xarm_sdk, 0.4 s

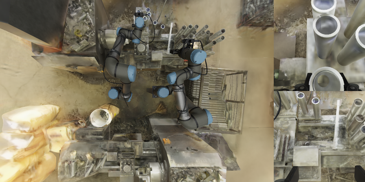R 380 -335 1344, 49 1 -87, 0 -100 -1, 87. L 743 -18 1107, 49 -2 -87, -3 -100 0, 45. Camera 64 28 2137, -4 -1 -100, -2 -100 1
right.set_servo_cartesian([379.8, -335.2, 1344.2, -179.4, -29.6, -0.2])
right.set_gripper_position(848)
left.set_servo_cartesian([742.8, -17.7, 1107.3, -180.0, -29.5, -1.8])
left.set_gripper_position(432)

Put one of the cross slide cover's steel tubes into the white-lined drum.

left.set_servo_cartesian([743.1, -17.2, 1163.2, -180.0, -29.6, -1.8])
left.set_gripper_position(46)
